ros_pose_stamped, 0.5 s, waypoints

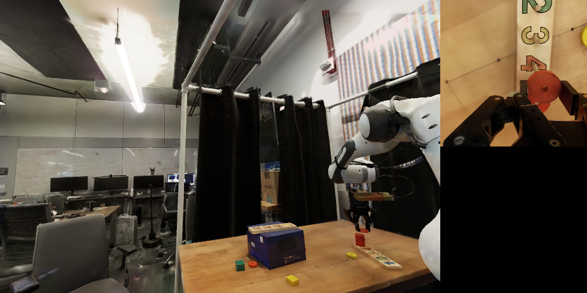R 487 -446 98, 0 0 -100, 51 86 0, 37. Camera -63 498 392, 91 -40 14, -39 -92 -4
pose: {position: {x: 0.4871, y: -0.4456, z: 0.0983}, orientation: {x: -0.266, y: -0.964, z: -0.002, w: 0.001}}
gripper: {position: 0.0367}

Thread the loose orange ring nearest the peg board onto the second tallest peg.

pose: {position: {x: 0.4850, y: -0.4465, z: 0.0829}, orientation: {x: -0.265, y: -0.964, z: -0.001, w: 0.002}}
gripper: {position: 0.0000}
